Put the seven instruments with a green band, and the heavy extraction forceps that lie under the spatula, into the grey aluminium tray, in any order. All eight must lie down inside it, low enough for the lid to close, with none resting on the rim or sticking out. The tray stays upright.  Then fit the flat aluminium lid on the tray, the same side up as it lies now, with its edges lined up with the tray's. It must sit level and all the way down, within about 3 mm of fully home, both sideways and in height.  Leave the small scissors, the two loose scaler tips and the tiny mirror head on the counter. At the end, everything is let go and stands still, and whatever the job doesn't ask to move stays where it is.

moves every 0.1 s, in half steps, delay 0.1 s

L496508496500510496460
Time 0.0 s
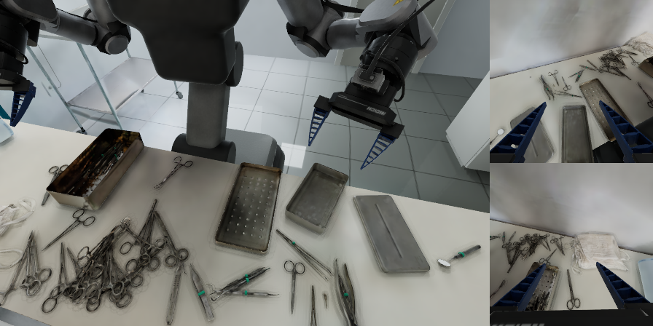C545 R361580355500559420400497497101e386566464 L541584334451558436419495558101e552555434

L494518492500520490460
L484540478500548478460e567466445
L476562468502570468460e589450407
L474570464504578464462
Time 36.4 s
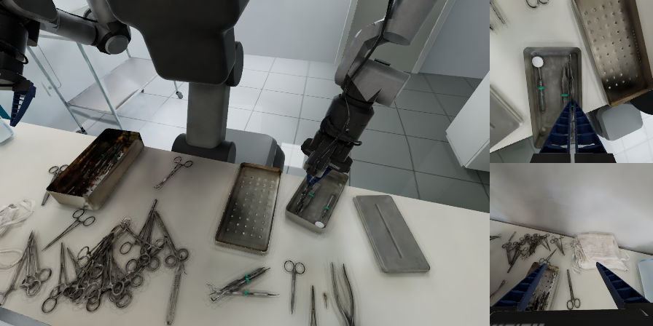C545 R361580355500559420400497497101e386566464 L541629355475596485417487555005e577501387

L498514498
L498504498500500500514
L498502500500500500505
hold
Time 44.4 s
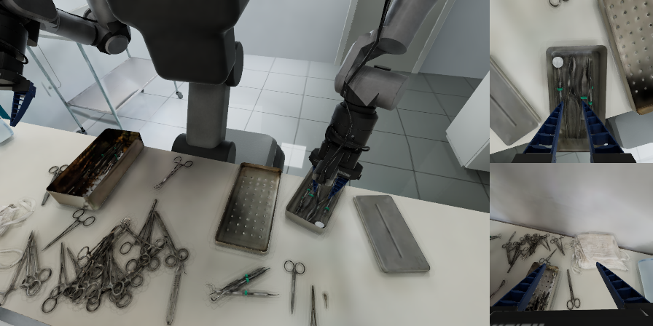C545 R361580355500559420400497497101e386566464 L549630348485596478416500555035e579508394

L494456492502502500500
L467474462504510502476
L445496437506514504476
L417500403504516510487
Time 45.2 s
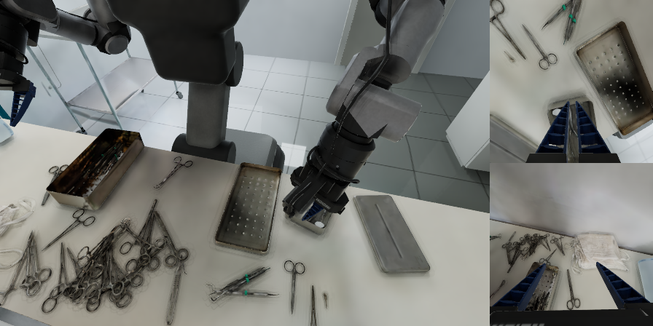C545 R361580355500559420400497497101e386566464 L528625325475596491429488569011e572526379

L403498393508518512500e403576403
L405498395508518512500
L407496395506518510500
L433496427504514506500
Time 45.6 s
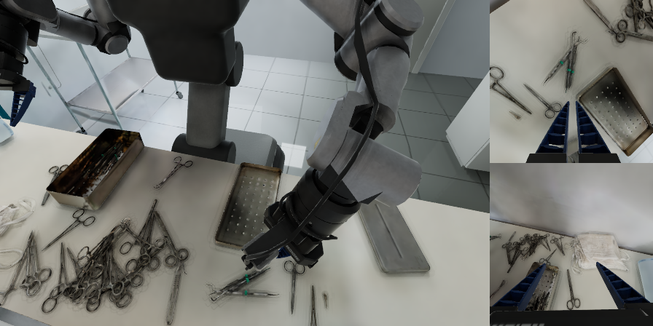C545 R361580355500559420400497497101e386566464 L507626301467594502442478578011e551540359

L455494455504508504500
L484498482
L490496494
hold
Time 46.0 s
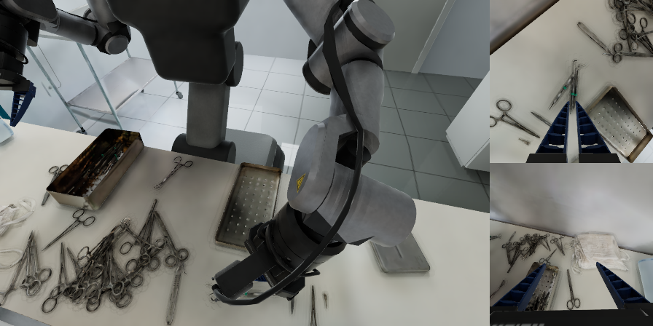C545 R361580355500559420400497497101e386566464 L502626295466594505445476580011e538540351

hold
L498508502500502500500
L494516500500506502500
L488528500500508502500
L486534500
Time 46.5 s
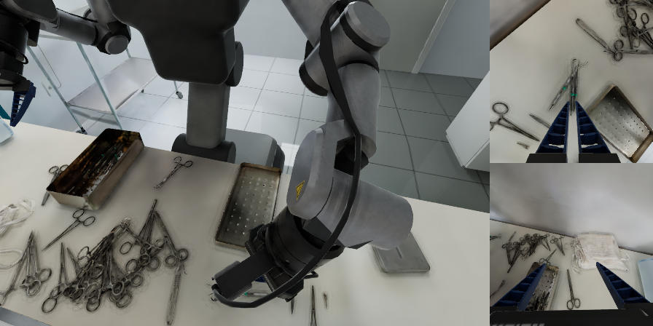C545 R361580355500559420400497497101e386566464 L501628296465594506448475582011e536541350

L486534502
L488532500
L490520500
L494510500
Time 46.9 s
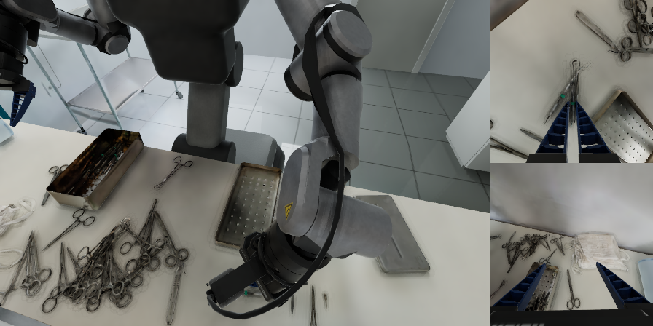C545 R361580355500559420400497497101e386566464 L499635296465593506448475582011e530543349

L500504498498502498488
L500502498500502498488
L500500500500500500494
L500500502500500500494
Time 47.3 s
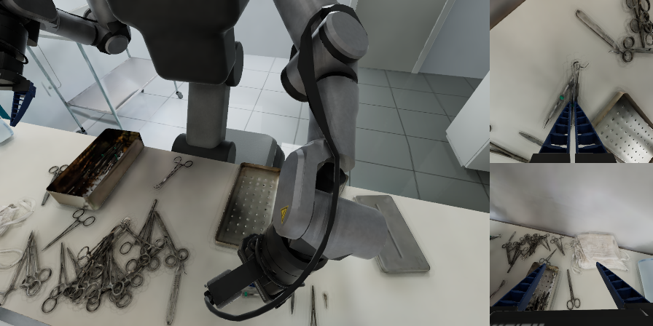C545 R361580355500559420400497497101e386566464 L498636296465594506449476582006e529543349

L502502502500500500495
hold
hold
hold
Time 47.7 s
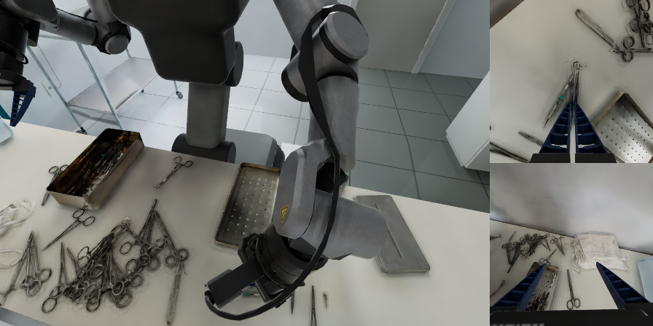C545 R361580355500559420400497497101e386566464 L499636296465594506449476582006e530543349

hold
L500486498
L502472494
L508446488
L510426484
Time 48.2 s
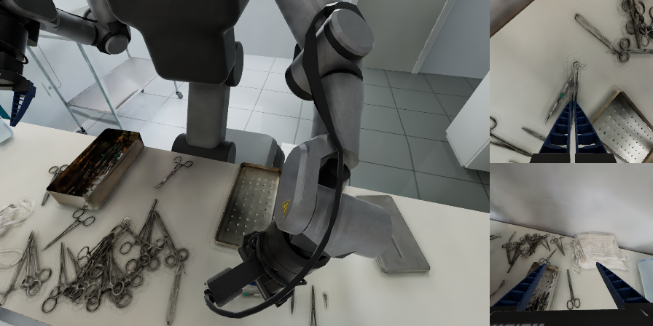C545 R361580355500559420400497497101e386566464 L499632296466594506449475582006e532542349

L522446500496498498495
L530472520494494496495
L563496559494488492495
L583502579490482488495e629470586
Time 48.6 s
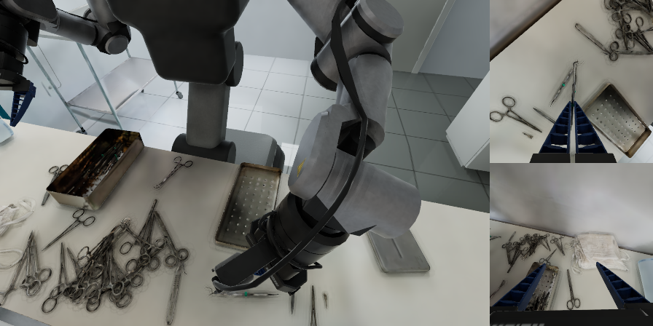C545 R361580355500559420400497497101e386566464 L505622299467595500443480580006e548537356

L597508593488482486495e621454596
L595508599490484486495
L593506597490482486495
L593504595490480486495
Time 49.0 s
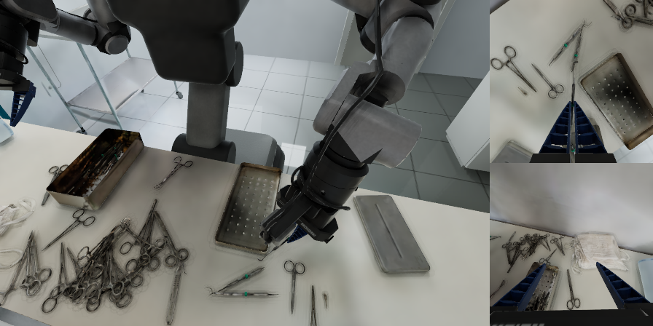C545 R361580355500559420400497497101e386566464 L525623316477597487431494572006e569526374

L595506597490480486495
L593504599490482486495
L591504599492482486495e523418560
L589506597492482486495e515432556
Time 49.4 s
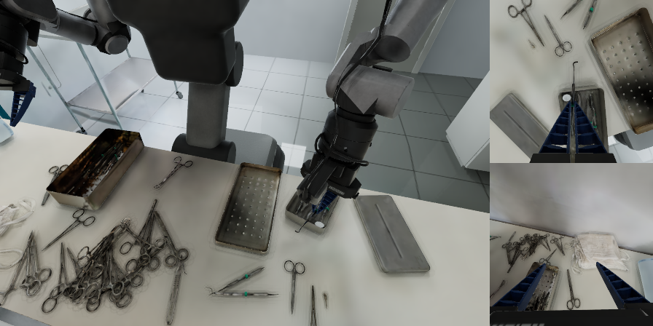C545 R361580355500559420400497497101e386566464 L541623332488596476422505562006e577512387

L563506571494488490495
L539504549498494494495
L516500518
L504500508
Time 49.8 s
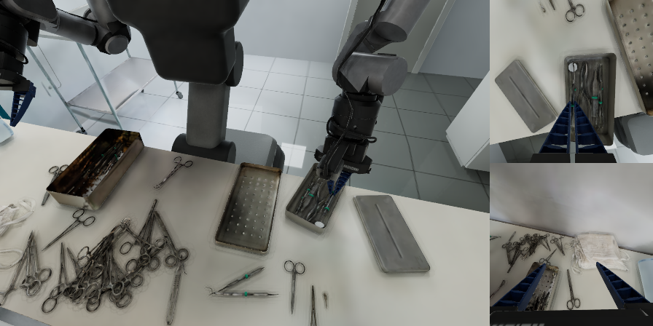C545 R361580355500559420400497497101e386566464 L553624344496596471417513555005e579503394

hold
hold
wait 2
L500510500
L500520500
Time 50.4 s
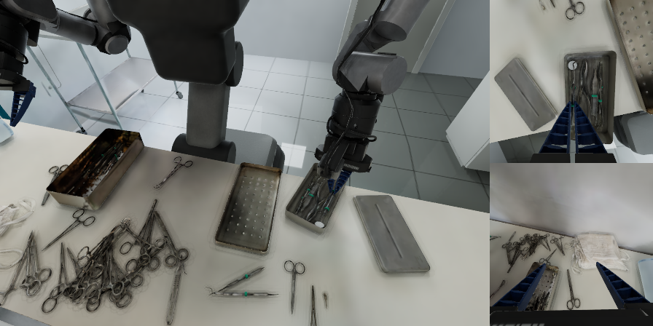C545 R361580355500559420400497497101e386566464 L553624345496596471417513555005e579504395

L500532498
L500538496
L500526498
L500512496
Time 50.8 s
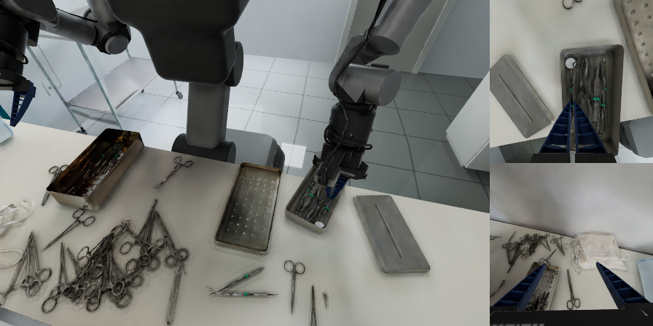C545 R361580355500559420400497497101e386566464 L553631345496596471417513554005e579511397

L500506498500502500514
L500502498500500500505
hold
hold
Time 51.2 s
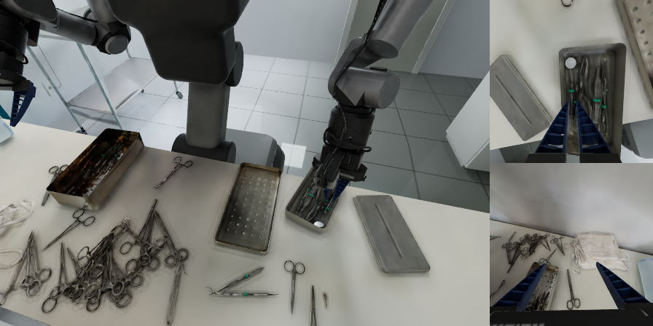C545 R361580355500559420400497497101e386566464 L553632345496596471417513555012e579513397

hold
hold
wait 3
L500488500
L500474500
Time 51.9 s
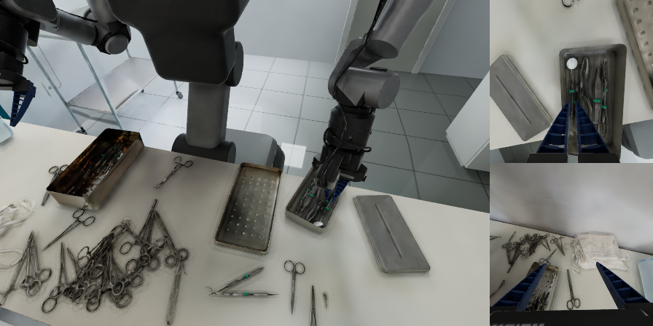C545 R361580355500559420400497497101e386566464 L553631344496596471417513554011e579512397

L496464498502504500500
L492458496502506500500
L461474463504524498505
L433496437506540498505
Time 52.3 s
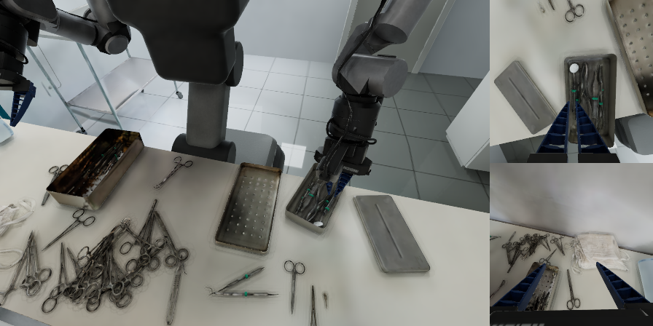C545 R361580355500559420400497497101e386566464 L551624343495596473420512558011e578506392

L407500401504548502500
L394502391506552502500
L388500386506554502500
L390500386506554502500e429604413
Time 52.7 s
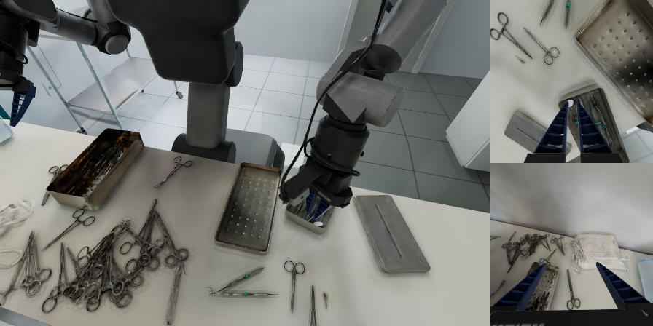C545 R361580355500559420400497497101e386566464 L534625325488598482446509584015e573521380

L392500387506552502500e409590403
L390500391506552502500
L395500393506552502500
L397500395506552500500
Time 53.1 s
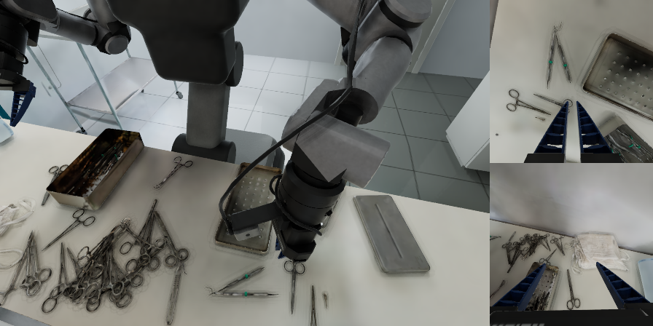C545 R361580355500559420400497497101e386566464 L511627301483598496489502599015e551537359

L425498425504536500500
L451496455502520500500
L488500482502508498500
L494498496
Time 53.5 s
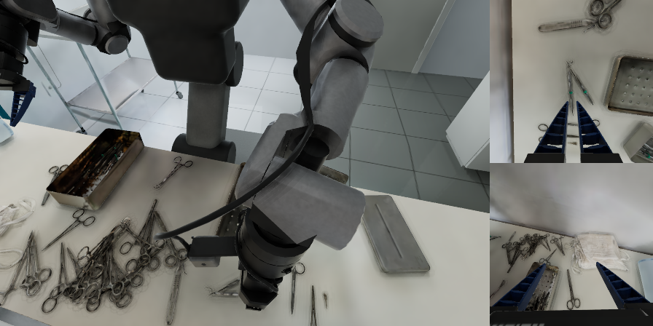C545 R361580355500559420400497497101e386566464 L500626290482598501508500600015e533539347

hold
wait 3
L502510500500496500500
L500518498500492500500
L498532500500492500500
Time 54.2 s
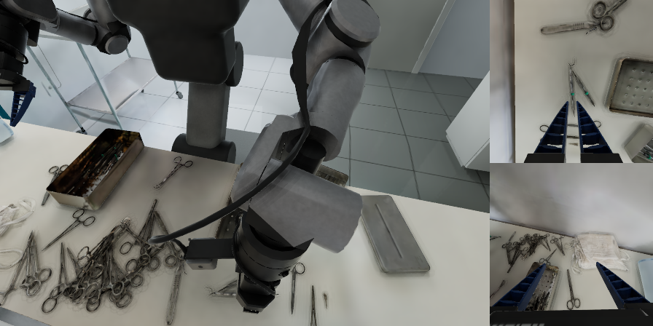C545 R361580355500559420400497497101e386566464 L499627290482598501506500600015e531539347

L496540502500492500500
L496540504
L496536502
L496524500
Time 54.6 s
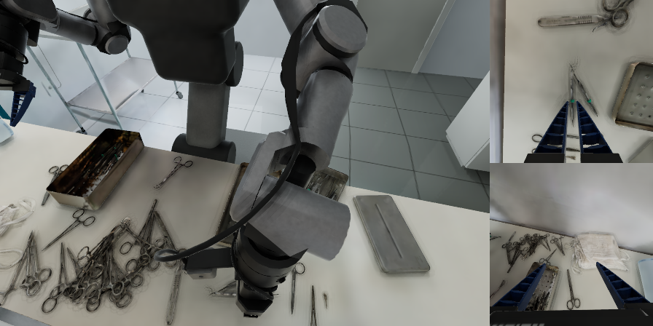C545 R361580355500559420400497497101e386566464 L499634290482598500501500600015e527541347

L496512498
L500504498500500500485
L500502498500500500485
L500500498500502500495
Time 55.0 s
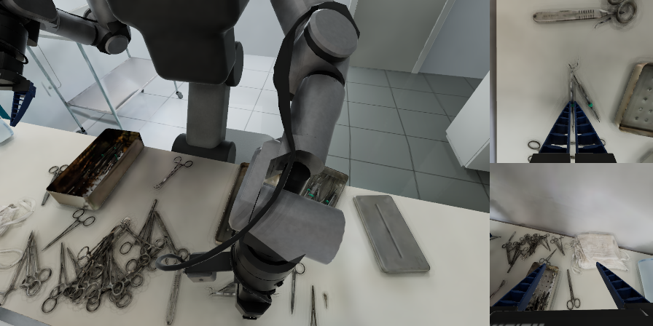C545 R361580355500559420400497497101e386566464 L498637290482598501501500600005e524542347

L498500500500502500495
L498500500500500500495
hold
hold
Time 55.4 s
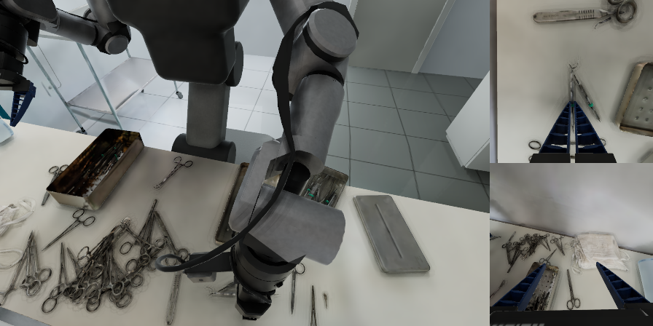C545 R361580355500559420400497497101e386566464 L498637290482598501502500600005e525542346

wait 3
L500486500
L500472500
L504446500
L504426500
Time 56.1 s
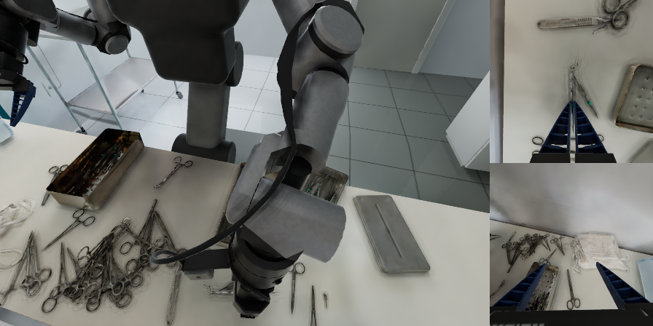C545 R361580355500559420400497497101e386566464 L498632290482598501502499600005e528541347

L514446516498492500495
L526474534498484500495
L555498573502470500495
L569502595500458500495e621478570
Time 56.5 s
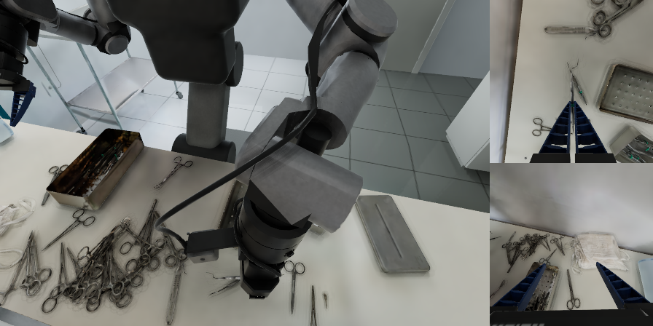C545 R361580355500559420400497497101e386566464 L502622297482598497487500599006e544537353

L582508611502456498495e619466582
L582506615502456498495
L582506613502456498495
L580504613502456498495
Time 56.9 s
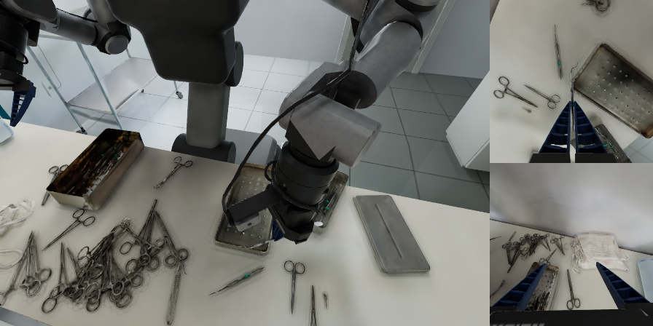C545 R361580355500559420400497497101e386566464 L518623319484598492454500589006e565529370

L580504613502454498495
L580506613502456498495e551428583
L580506613502456498494e537422573
L578504613502456500494
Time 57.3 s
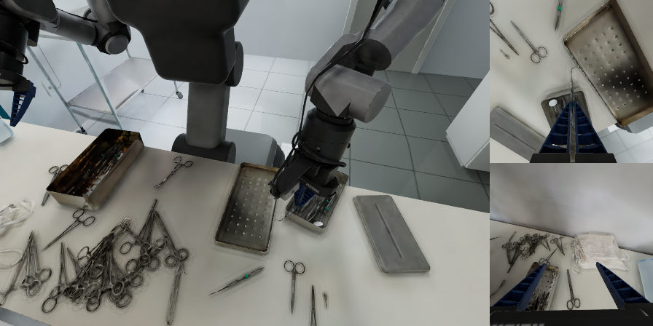C545 R361580355500559420400497497101e386566464 L532624337487598487429500571006e576517383

L557504585504470498494
L537504557504484498494
L512500522500494500495
L506500510
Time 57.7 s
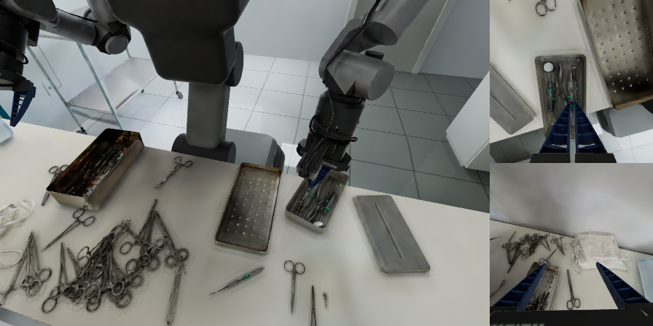C545 R361580355500559420400497497101e386566464 L541624351490598485417500555006e578504390

hold
hold
L500510500
L500520500
L500530500
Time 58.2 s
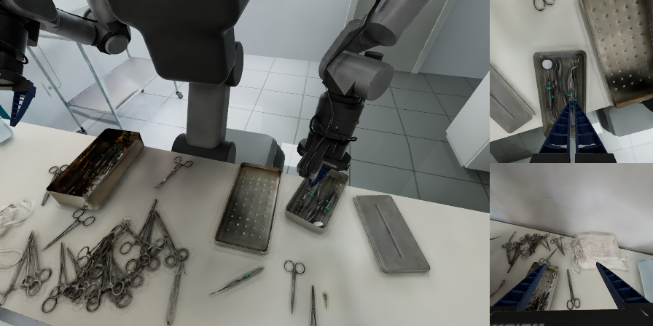C545 R361580355500559420400497497101e386566464 L542626352490598486417500555006e578506390

L500536498
L500528500
L500514498
L500504498500500500514
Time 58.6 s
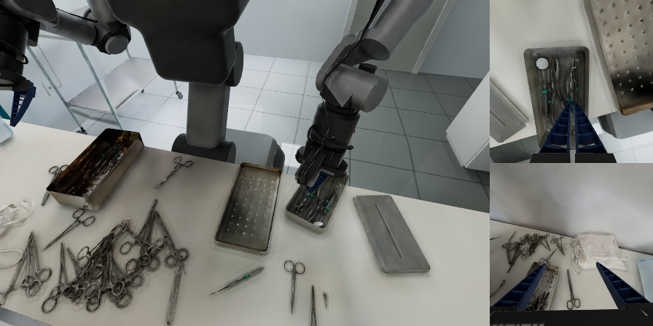C545 R361580355500559420400497497101e386566464 L542631352490598485417500555006e579513393

L500502500500500500505
hold
hold
hold
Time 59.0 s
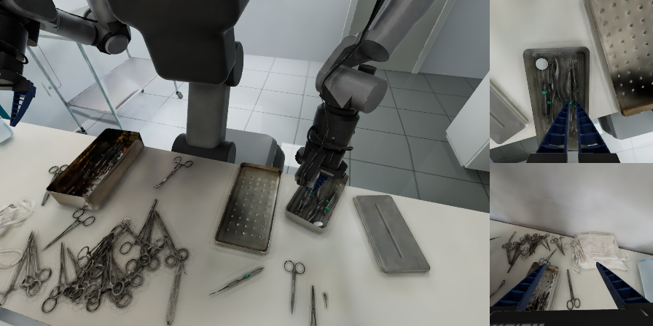C545 R361580355500559420400497497101e386566464 L541632352490598485417500555011e579514393

hold
hold
hold
L500488500
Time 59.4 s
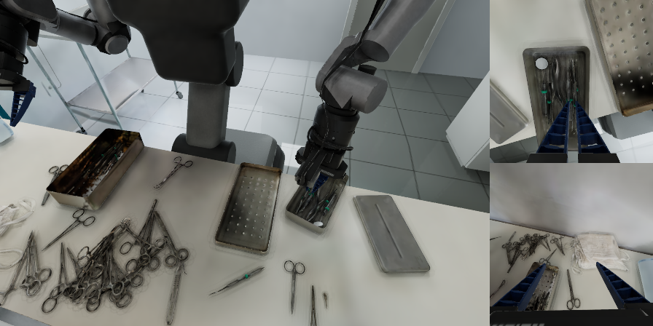C545 R361580355500559420400497497101e386566464 L542632352490598486417500555011e579513393

L500474500
L496462496
L494456492500502500500
L469474462498512502505
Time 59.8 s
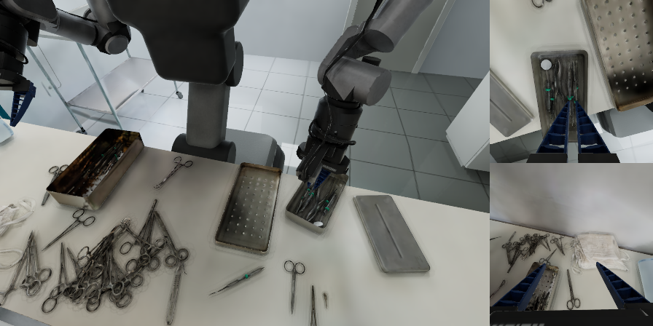C545 R361580355500559420400497497101e386566464 L541626351491598485417500556011e578509391

L447494437498520504505
L427500409496522506500
L421502397496524506500
L415502393496526506500e459602449
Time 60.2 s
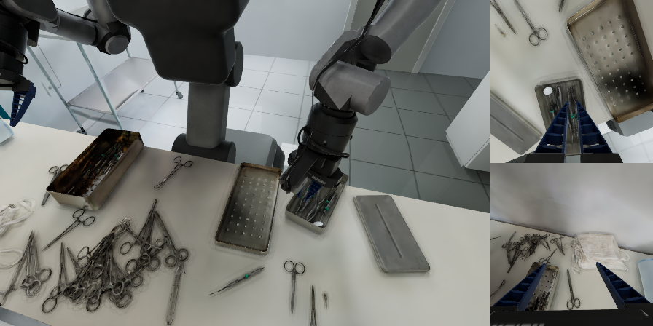C545 R361580355500559420400497497101e386566464 L531625338487598487426500567015e576518385

L415500393494526506500e449592441
L413500395494526506500
L417500397496526506500
L417500399496524506500
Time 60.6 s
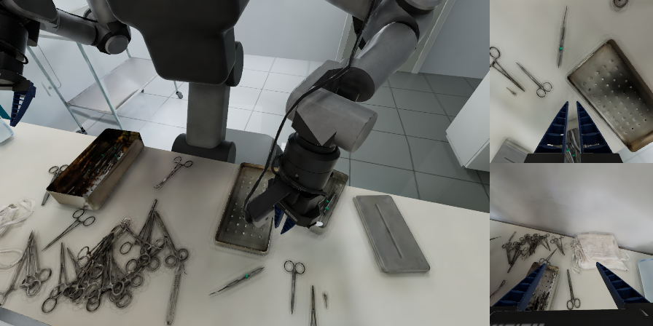C545 R361580355500559420400497497101e386566464 L513626315481597488444499583015e563536371

L421500401496524504500
L443498431498518504500
L463496459498508504500
L488500484
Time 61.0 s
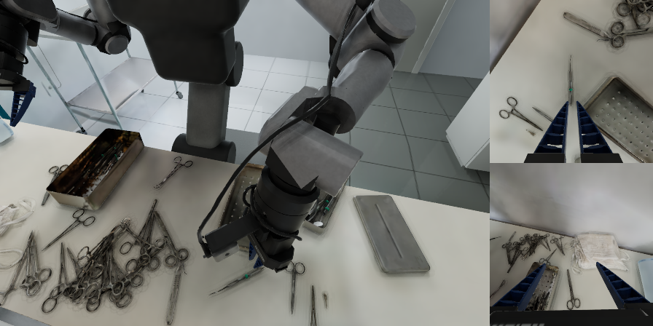C545 R361580355500559420400497497101e386566464 L502627300477597488455500589015e551541360

L494500496
hold
hold
hold
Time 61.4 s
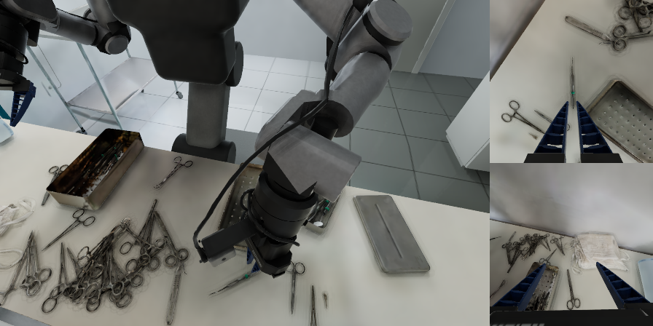C545 R361580355500559420400497497101e386566464 L501627299477596488455500589015e550542359

hold
L494512498
L492526496500502500500
L490542496
L488550494500502498500
L490536496
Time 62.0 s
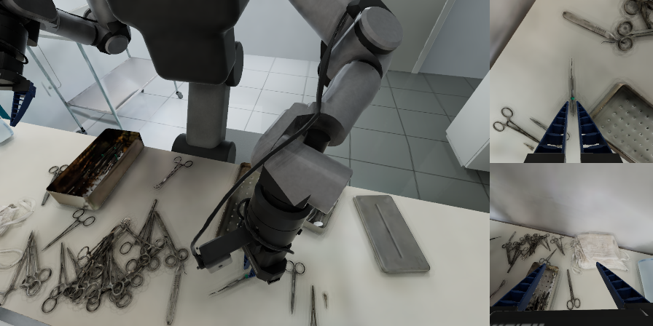C545 R361580355500559420400497497101e386566464 L499633299476597489456500590015e547544358

L494516496
L500506496500500500485
L502502498500500500485
L500500498500500500495
